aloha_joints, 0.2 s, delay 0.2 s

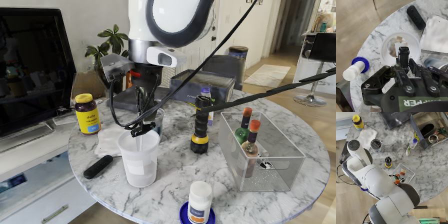R joints 28 28 5 -110 1 145 141, 537 362 178, 3 10 -99, 94 -33 0, 29. Camera 148 597 444, 69 -57 -45, -63 -77 0
[0.485, 0.494, 0.095, -1.926, 0.009, 2.525, 2.456, 0.33]

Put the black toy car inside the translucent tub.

[0.516, 0.602, 0.091, -1.856, -0.004, 2.563, 2.479, 0.00]
